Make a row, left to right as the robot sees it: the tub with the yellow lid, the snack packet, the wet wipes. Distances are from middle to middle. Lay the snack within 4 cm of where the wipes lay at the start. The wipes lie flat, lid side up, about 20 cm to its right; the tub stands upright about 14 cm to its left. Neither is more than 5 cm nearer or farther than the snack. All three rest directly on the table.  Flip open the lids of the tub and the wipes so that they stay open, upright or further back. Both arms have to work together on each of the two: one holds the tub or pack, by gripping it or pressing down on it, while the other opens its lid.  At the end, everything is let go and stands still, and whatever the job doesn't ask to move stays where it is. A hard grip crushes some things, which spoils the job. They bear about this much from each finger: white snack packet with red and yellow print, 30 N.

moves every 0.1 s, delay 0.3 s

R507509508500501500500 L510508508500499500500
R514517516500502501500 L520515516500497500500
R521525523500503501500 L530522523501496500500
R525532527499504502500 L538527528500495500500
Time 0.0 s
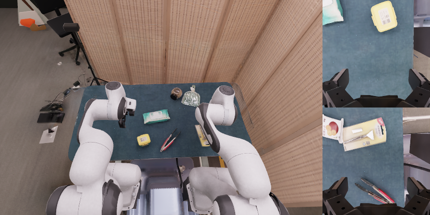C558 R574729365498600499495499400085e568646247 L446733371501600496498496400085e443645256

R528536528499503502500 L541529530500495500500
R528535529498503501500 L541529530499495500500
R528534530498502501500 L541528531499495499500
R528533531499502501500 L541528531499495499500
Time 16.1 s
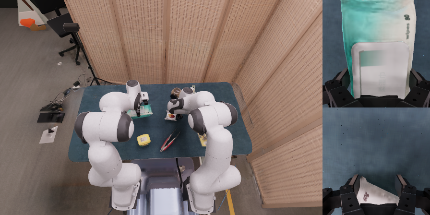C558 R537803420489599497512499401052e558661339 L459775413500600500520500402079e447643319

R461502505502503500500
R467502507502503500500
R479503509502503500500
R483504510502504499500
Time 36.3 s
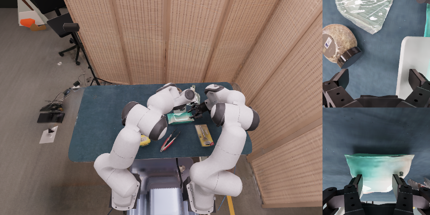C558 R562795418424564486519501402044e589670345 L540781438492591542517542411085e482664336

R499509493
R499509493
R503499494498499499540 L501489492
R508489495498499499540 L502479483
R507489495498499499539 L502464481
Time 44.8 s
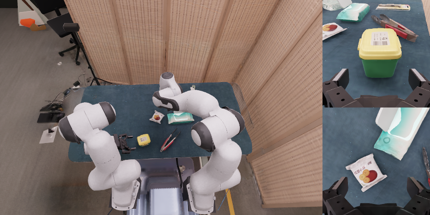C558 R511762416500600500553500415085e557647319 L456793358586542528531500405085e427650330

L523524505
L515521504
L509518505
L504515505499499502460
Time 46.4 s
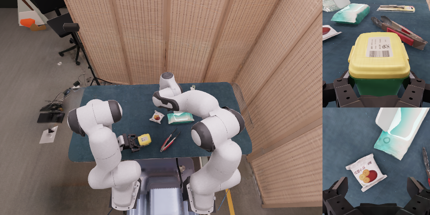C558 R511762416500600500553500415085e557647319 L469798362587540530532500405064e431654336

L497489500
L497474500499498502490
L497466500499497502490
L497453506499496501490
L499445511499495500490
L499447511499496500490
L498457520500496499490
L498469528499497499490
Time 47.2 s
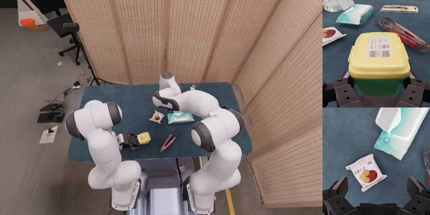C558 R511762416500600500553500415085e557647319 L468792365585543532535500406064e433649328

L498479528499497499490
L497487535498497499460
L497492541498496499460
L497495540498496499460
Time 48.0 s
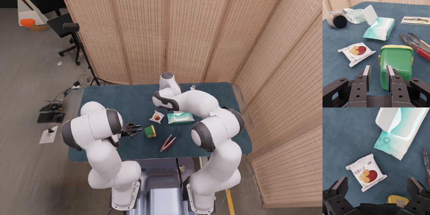C558 R511762416500600500553500415085e557647319 L464780383582542539542502409018e436644319

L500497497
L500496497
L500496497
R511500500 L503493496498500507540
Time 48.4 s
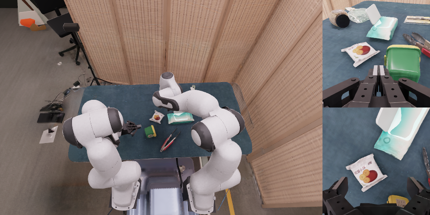C558 R511761417500600500553500415085e557647319 L464781385582542539542502409001e436645321

R522500501 L505490496495500514540
R532500501 L510485495493501520540
R538500499 L514478494492500522540
R540500496 L515475492492500522540
R539499493 L514476489492499523540
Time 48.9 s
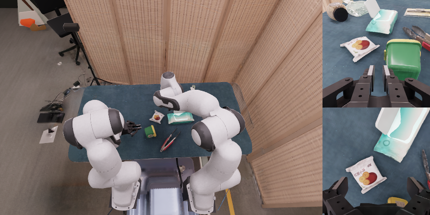C558 R515762418501600500553500415085e558647320 L464783385577553536540503409022e438643316

R537498491 L512480487491500523540
R536496490 L511483487491500523537
R535496490 L510486487491500524528
R535496490 L510489488491499524519
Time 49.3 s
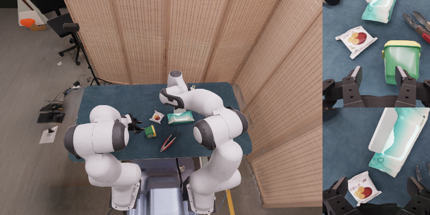C558 R526762421502600499553498415085e560647320 L469780386565570530538504408052e444639305

R534496490 L509492489491499524510
R534497491 L509493489492499524500
R533497491 L507495490492499524500
R530497491502501502500 L505497490493498522500
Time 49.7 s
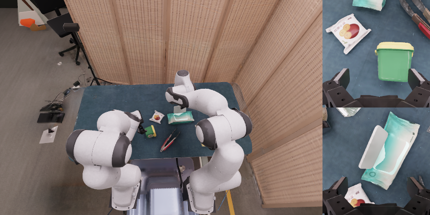C558 R537762421502600499553498415085e563646319 L474777384546586520535503406084e448638296

R522497491502501502500 L499498493495497518500
R511497491502500503500 L497498495495497519500
R502498492502500503500 L498499496494497521500
R497498492502500503500 L501499496493497522500
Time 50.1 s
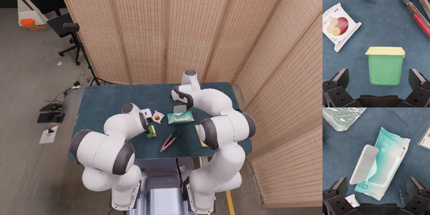C558 R548762422503600498553497415085e565645318 L480777382526596510532502405085e451638293

R496498492502500502500 L502499497492497520500
R497498492502501502500 L500500498493496518500
R497498492502501502500 L498502500493496517500
R497498493502501502500 L497503500493496517500
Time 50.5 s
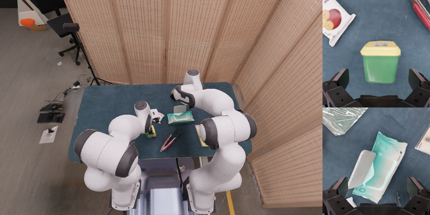C558 R551762422502600498553497415085e566645317 L483777380505600504530503405085e454638293

R498498495 L497503500493497517500
R499499497 L496502502494497514500
L493501503496496510500
L490501504498496507500
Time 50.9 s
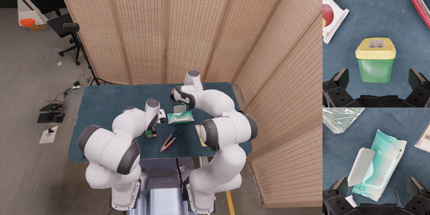C558 R550762420501600499552499415085e566645316 L485777379491600499529502404085e456639296

R499501502 L487500504499496505500
R499501502 L486500503499496505500
R499501502 L486499503499496505500
R499501502 L489499502500497504500
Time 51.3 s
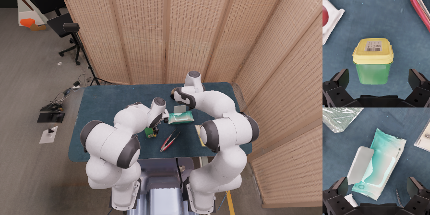C558 R550761419500600500552500415085e566644314 L487778379485599495529500404085e455639301

R499501502 L493499502
R499501502 L497499500
R500501502
R500501502
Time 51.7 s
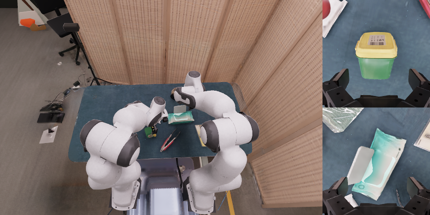C558 R550761419500600500552500415085e566644314 L484777379482598494532500405085e455639302

R500501502
R500501502
R500501502
R500501502 L495514500500501499500
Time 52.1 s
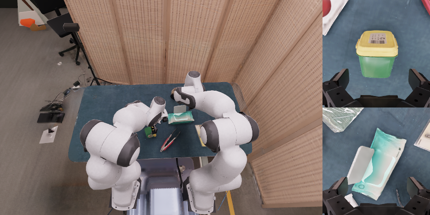C558 R550761419500600500552500415085e566644314 L484777379481598494533500405085e455639302

R500501503 L491526501500502499500
R500500503 L491530501
R500500502 L493535499
L496534498500500497500
L497531498500500497500
L499523498500500497500
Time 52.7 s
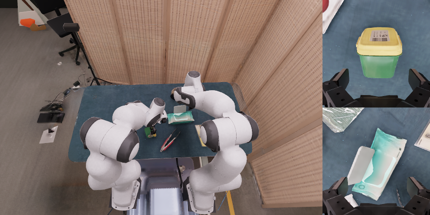C558 R550761420500600500552500415085e566644315 L481781379479598494531501405085e454640306

L499520499501500497500
L499517500501500497500
L499516500501500497500
L500514499501499497500
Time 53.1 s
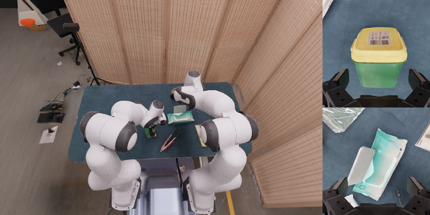C558 R550762420500600500552500415085e566644315 L480789379479598493530500405085e451642314

L500514499501499497500
L500514499501499497500
L500513499501500497500
L501512499501500497500
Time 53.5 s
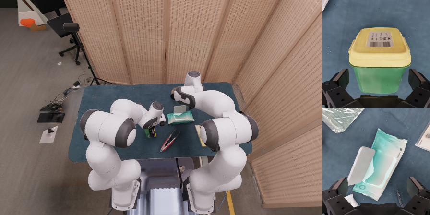C558 R550762420500600500552500415085e566644315 L479792379479598493530500405085e450643318

L502510499
L502508499
L503506499
L503505499
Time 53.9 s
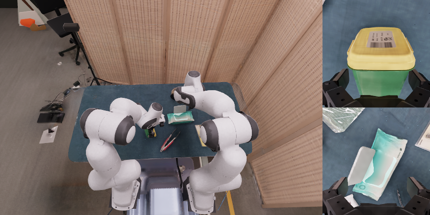C558 R550762420500600500552500415085e566644315 L478794379479598494530500405085e449644320

L503504499
L503504499
L502504498
L501503497
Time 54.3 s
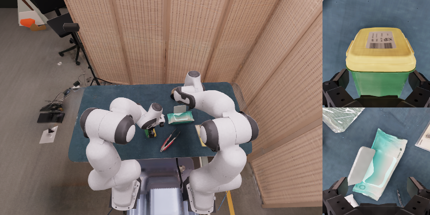C558 R550762420500600500552500415085e566644315 L479795379480598494530500405085e449644321

L500502497
hold
hold
hold
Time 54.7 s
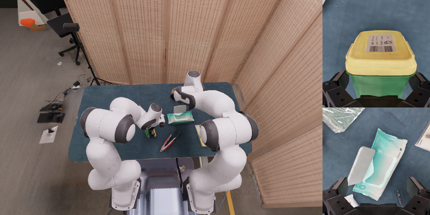C558 R550762420500600500552500415085e566644315 L479796379482598494531500405085e449644321

hold
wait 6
L499499501500500500460
L499499501500500500460
L499499501500500500460
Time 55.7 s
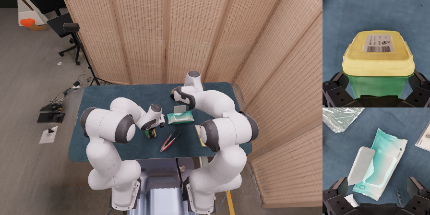C558 R550762420500600500552500415085e566644315 L479796378482598494531500405085e449644321

L499499501500500500460
L500499501500500500460
L500499500500500500460
L500499500500500500460
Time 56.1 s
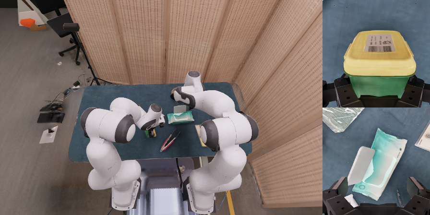C558 R550762420500600499552499415085e566644315 L479796379482598494531500405062e449644321

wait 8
L500497500
L500493499
L499491500502500493490
L499490499503501486490
L495492499505501481490
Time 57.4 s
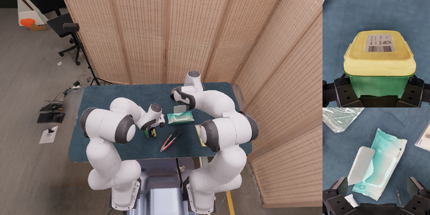C558 R550761420500600500552499415085e566644315 L479795379482598495531501405062e449644321

L489495498506501480490
L486497498506501483490
L488498497506502486490
L491499498506502489490
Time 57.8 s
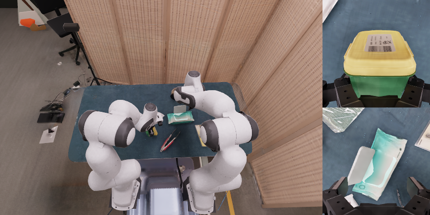C558 R550761420500600500552499415085e566644315 L481793380496600497532498405062e449642316

L494499499505503490490
L495499500505503490490
L495500501505502489490
L495500502505502489490
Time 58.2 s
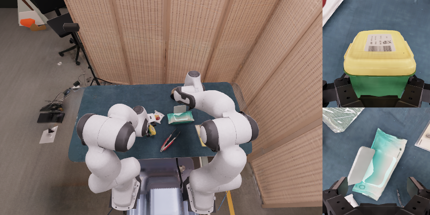C558 R550761420500600500552499415085e566644315 L477793379512599503533499406062e450641312

L495501503504502489490
L495500508505502487490
L496500513505502484490
L497500520505501478490
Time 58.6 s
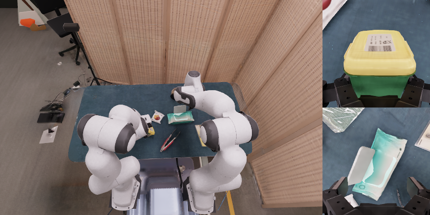C558 R550761420500600500552499415085e566644315 L473793378523597508533500406062e450641311

L497501528506500474490
R485501500501500500500 L497502535507498473490
R470502500502500501500 L497503540508497472490
R466503500 L501504535506497477490
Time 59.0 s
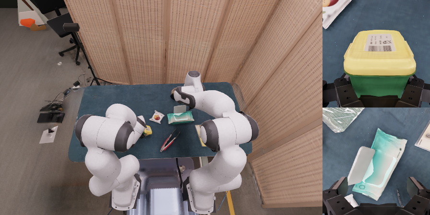C558 R550761420500600500552499415085e566644315 L469793379534593513533502406062e448641312

R459504500504499501500 L502505536506497478490
R455505502505499502500 L503505537507496478490
R462506503505500502500 L505504534506497480490
R460507503505500502500 L503505537508496479490
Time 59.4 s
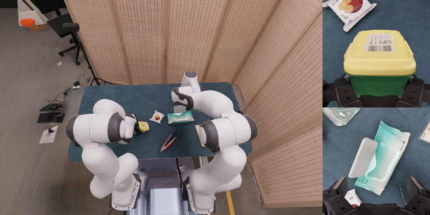C558 R544761419500600500552500415085e565644315 L464793386551583521537501407062e438643318

R458508504505500502500 L502505540509495477490
R463508505505500502500 L502505537508495479490
R459509506505500502500 L501506538509494479490
R456510506505500502500 L502507539509494479490
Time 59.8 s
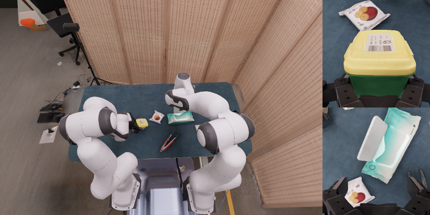C558 R532761417498600502552503415085e562644315 L462794393562573528540501408062e428647324

R462510507504500502500 L504506535509495481490
R459511508505500502500 L504507535509495480490
R461510509505500502500 L505507533510495480490
R462510511505500502500 L504506532510495481490
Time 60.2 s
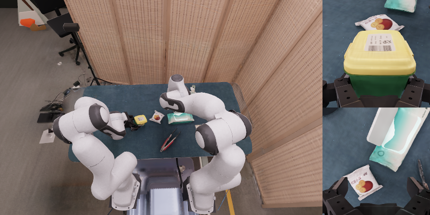C558 R520762416497600505552506415085e560644315 L461795401571560536545500411062e418653329

R472508511504499501500 L503506526508496485490
R475507512504499501500 L503505524507496488490
R478507513504499501500 L503502521506496490490
R478507514504500501500 L503500520506497491490
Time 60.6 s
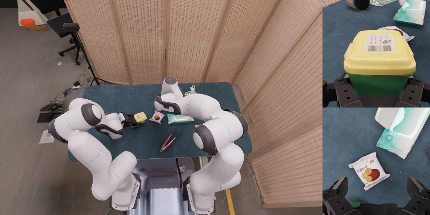C558 R509763414494600507552509415085e558645316 L461797407578545543548499412062e408661333

R479507513503500501500 L502500518506497491490
R480507513503499500500 L501500517505497492490
R482507513503499500500 L501500516505497492490
R483507512503499500500 L501500515505497493490
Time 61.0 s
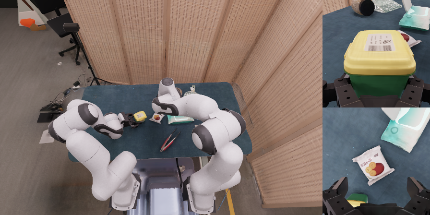C558 R505764414494599508551510415085e557646316 L461797410579541545550499413062e404665335

R483507512503499501500 L501500515505497493490
R484506512503499501500 L501500514505497493490
R486506512503500501500 L501500513504497494490
R489506512503500501500 L500500511504498495490
